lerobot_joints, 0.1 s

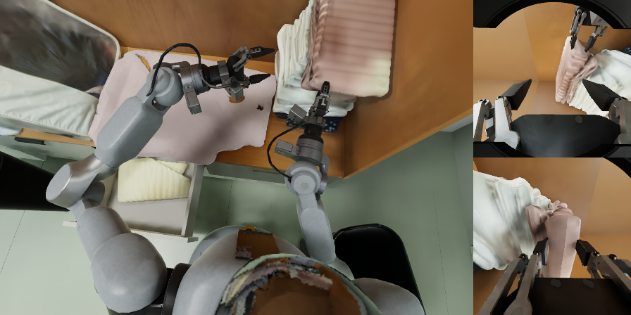R joints -61 83 6 122 -104 -30 -32, 565 -152 663, 98 -16 7, -7 1 100, 48. L joints 14 -42 13 -98 17 -38 14, 555 14 744, 34 -94 4, 1 -4 -100, 98. Camera 111 51 1280, 30 4 -95, 13 -99 0
{"right_j1.pos": -60.9, "right_j2.pos": 83.3, "right_j3.pos": 6.1, "right_j4.pos": 122.0, "right_j5.pos": -103.9, "right_j6.pos": -30.4, "right_j7.pos": -31.6, "right_grip.pos": 49, "left_j1.pos": 14.4, "left_j2.pos": -41.6, "left_j3.pos": 13.2, "left_j4.pos": -97.6, "left_j5.pos": 17.4, "left_j6.pos": -37.7, "left_j7.pos": 13.7, "left_grip.pos": 100}

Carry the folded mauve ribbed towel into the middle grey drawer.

{"right_j1.pos": -60.7, "right_j2.pos": 83.0, "right_j3.pos": 6.1, "right_j4.pos": 122.0, "right_j5.pos": -104.1, "right_j6.pos": -30.4, "right_j7.pos": -31.3, "right_grip.pos": 4, "left_j1.pos": 14.4, "left_j2.pos": -41.6, "left_j3.pos": 13.3, "left_j4.pos": -97.6, "left_j5.pos": 17.4, "left_j6.pos": -37.7, "left_j7.pos": 13.6, "left_grip.pos": 100}
